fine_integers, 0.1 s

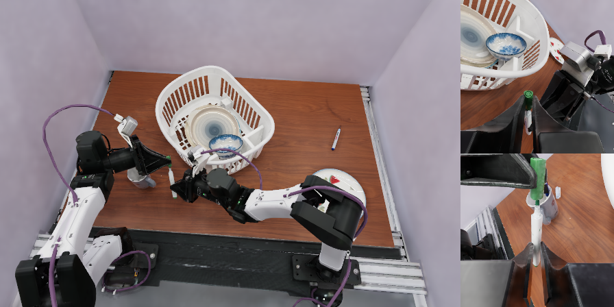R 191 165 135, 39 90 -20, 76 -44 -48, 12. L 240 189 206, 50 -85 -16, -66 -50 56, 11. Camera -122 -12 906, 49 2 -87, 7 -100 1
19129,16533,13518,-18013,-6082,-10319,1161,24019,18893,20607,18176,-4012,10804,1119

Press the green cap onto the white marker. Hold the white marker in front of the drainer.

19125,16534,13520,-18015,-6069,-10310,0,23905,18832,20301,18265,-3927,10775,0
